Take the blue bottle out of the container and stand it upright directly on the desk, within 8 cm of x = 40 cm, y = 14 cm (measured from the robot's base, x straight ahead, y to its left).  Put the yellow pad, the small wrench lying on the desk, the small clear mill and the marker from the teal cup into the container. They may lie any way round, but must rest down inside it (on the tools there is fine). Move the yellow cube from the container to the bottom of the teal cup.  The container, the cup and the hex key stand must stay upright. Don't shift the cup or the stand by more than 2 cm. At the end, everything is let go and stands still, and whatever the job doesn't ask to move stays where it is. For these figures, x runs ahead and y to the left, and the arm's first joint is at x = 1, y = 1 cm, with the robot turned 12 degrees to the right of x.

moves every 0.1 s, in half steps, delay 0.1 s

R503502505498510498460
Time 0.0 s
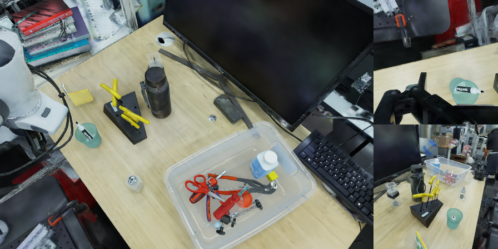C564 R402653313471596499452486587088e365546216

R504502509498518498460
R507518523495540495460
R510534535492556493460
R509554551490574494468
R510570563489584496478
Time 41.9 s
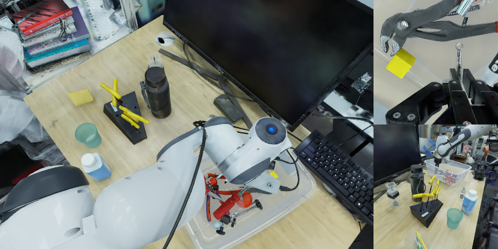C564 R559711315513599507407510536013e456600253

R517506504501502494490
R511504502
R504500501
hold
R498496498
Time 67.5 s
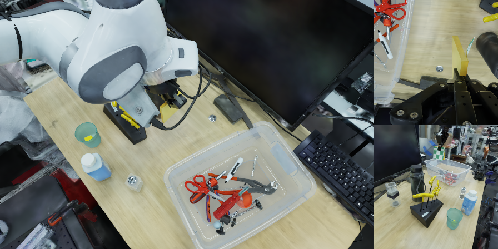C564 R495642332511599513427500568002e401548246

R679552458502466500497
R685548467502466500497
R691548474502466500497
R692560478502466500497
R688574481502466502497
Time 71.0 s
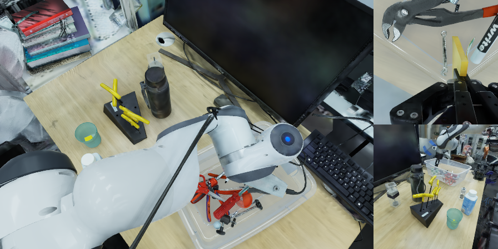C564 R557701317507598520407499537002e452593257

R495496497
R497496497
R497496497498500500540
R497496497498500500540
R497498497498500498540
R497498497500500498540
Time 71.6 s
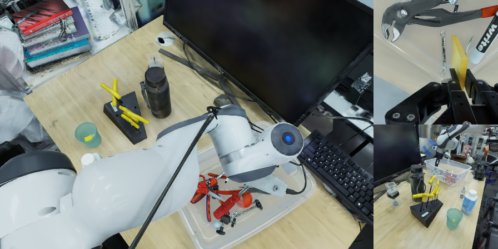C564 R557700317507598520407499537024e451592257

R496482493498500498537
R494464491500500500527
R482450484500500500518
R469442478500500500508
R431438464
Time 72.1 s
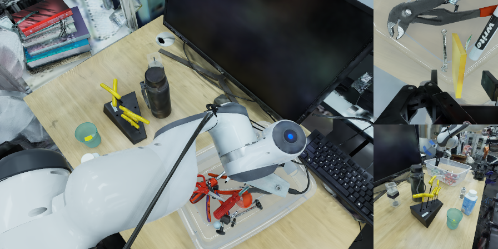C564 R557695316508598519407500537062e448587256

R397436451
R363434438
R342432433
R323434433
R314438437
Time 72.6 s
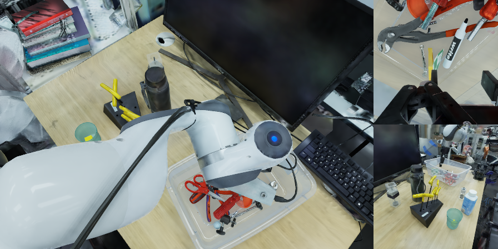C564 R537684307505598518407498538062e435569250

R309442444
R309446450501500494500
R311454460501500494500
R312460466500500492500
R316472475502500491500
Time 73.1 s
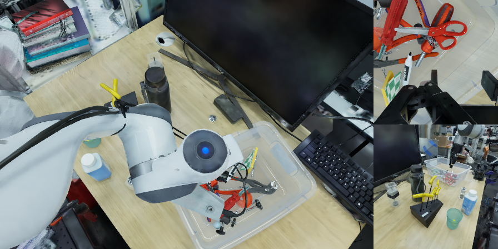C564 R503676299503598518407496538062e411551243

R318482481502500489500
R323500486502500489500
R327514487502502489500
R344530488502502489500
R362540488501502487500
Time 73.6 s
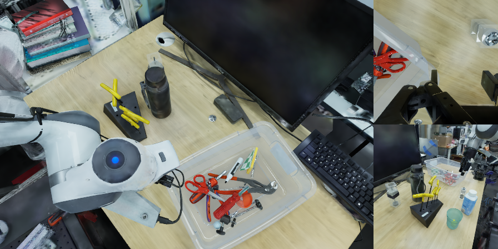C564 R469678296502598519407495537062e388544237

R402538491501502487500
R436534498502502489500
R475516506502504489500
R501500512502502491500
R514490517502502491500
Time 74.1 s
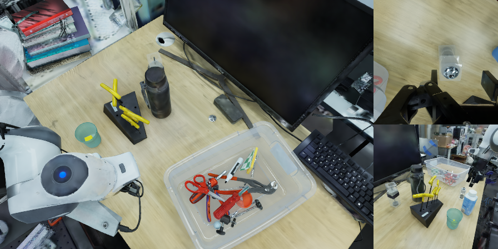C564 R453687293504598518407497537061e380544234

R517486521504502491500
R519486520504502491500
R517486521504502491500
R512488518503500493500
R507492515
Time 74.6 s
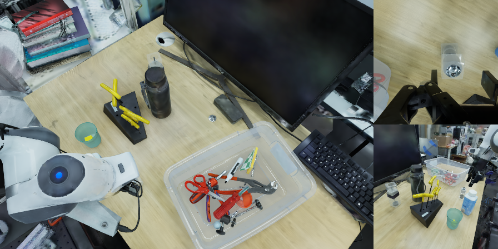C564 R454686294507598519407499538061e380544235

R504494509
R503496505
R503498503
hold
hold
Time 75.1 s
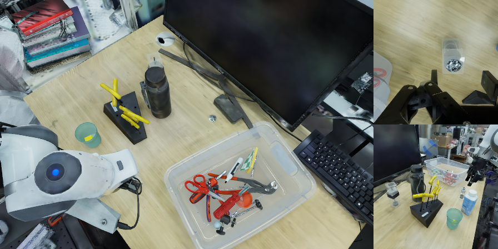C564 R455685295508598519407500538061e380544235

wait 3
R502518502
R503534505
R506552509
R508566510
R510570510
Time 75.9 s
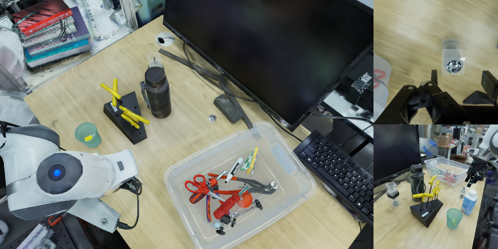C564 R455688296508598520408500539061e384544237

R512568510
R514558509
R514550507
R514542507
R513536505
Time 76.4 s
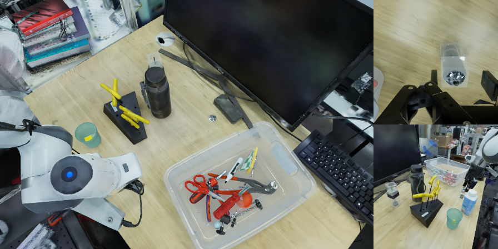C564 R455697298508598520408499539061e393546243

R513528501
R510520500
R510514498
R508512498
R508510498
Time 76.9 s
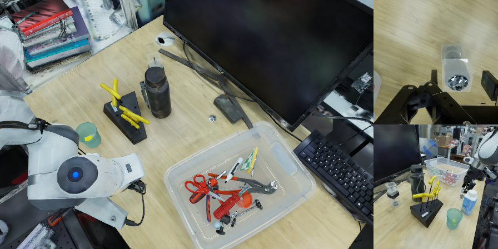C564 R456699298507598520408499539061e397547246

R507510496
R505510497
R505508497
R504504499
hold
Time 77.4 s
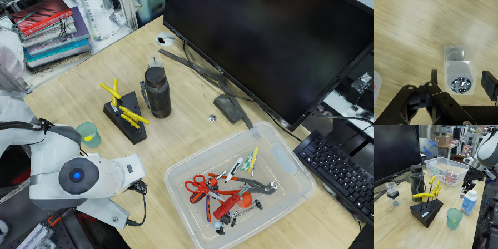C564 R456700298508598519407500538061e398547247

hold
hold
hold
hold
R498498498500498500460
R498498498500498500460
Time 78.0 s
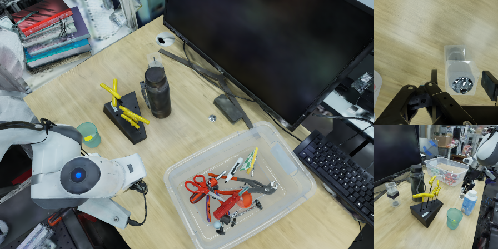C564 R457700298508598519407500537058e399547247

R498498498500500500460
R498498498500500500460
R498498498500500500461
R498498498500500500461
R498498498500500500461
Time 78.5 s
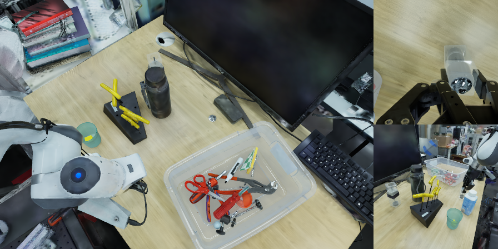C564 R457700298508598519407500537038e398547246

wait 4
R498478498
R498456498
R502412500
R502374498
R515340493498504502490
R528318486498506500490
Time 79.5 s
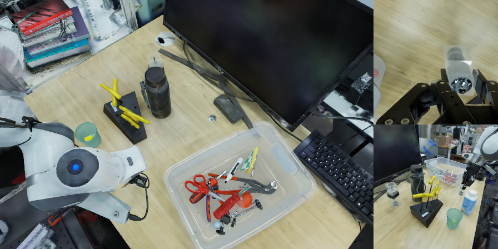C564 R458688301507598520407499536038e389545240

R556320485496510501490
R582328490496514501490
R616362497494518501490
R644394503493520504490
R668442508491524506490
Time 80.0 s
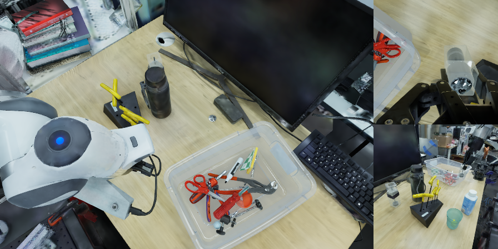C564 R471657301510597521409501542038e376544231

R685478512492526508490
R698516514492530510490
R702540515492534512490
R705554510492540512490
R704558506492544510490
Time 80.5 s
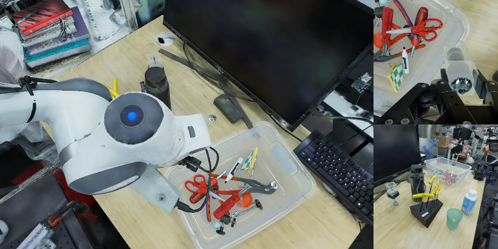C564 R502654302513598517418501557038e396546238

R705560502493550508490
R704558498495554507490
R703552500495554505490
R704546504497554505490
R702550515497548503490
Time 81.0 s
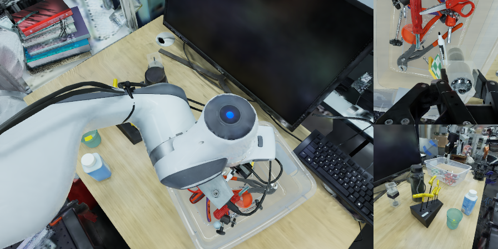C564 R535661302516598513439499579038e422557246

R700556525498544500490
R678594528496536501490
R658628528496528501490
R619658521494520501490
R591670513494514501490
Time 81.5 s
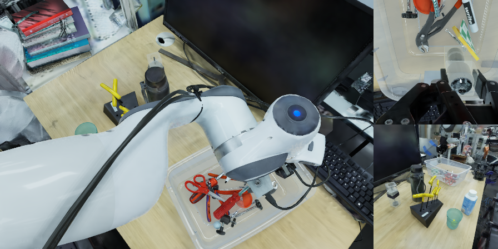C564 R562673307519598512456497590038e442576253

R562652505494510501490
R547624500496508499490
R536592498495506497490
R528568496495506497490
R523552493495504497490
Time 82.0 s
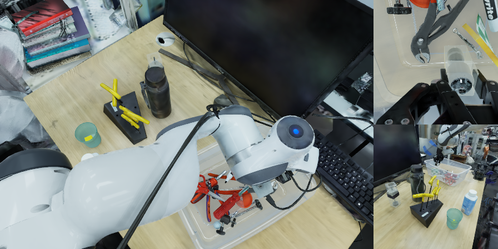C564 R567694308517598511459497591038e451592257

R521544491495504497490
R518536490495504497490
R518530490495504497490
R516526490495504497490
R516524488495504497490
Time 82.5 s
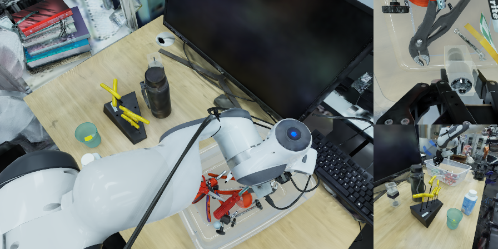C564 R568696309517598511459497591038e452595258

R514524489495504497490
R514526489495504497490
R512524491495504497490
R509518494
R506508499
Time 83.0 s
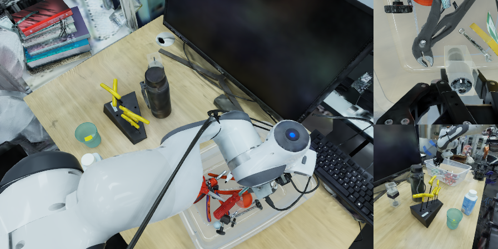C564 R569699307518598508460500592038e452596258

hold
R502494500
R500496498
R497498497
R495500497
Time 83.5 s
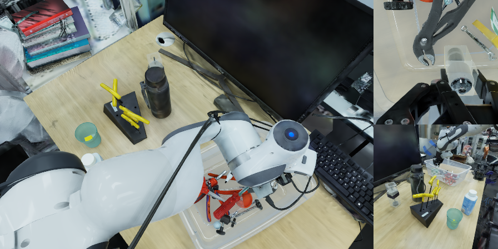C564 R570699308519598508461500592038e453597258

R496500499
R496500499
R496500499
R496500499
R496500499
R496500499500500502515
R496500499500500502515
R496500499500500502515
R496500499500500502510
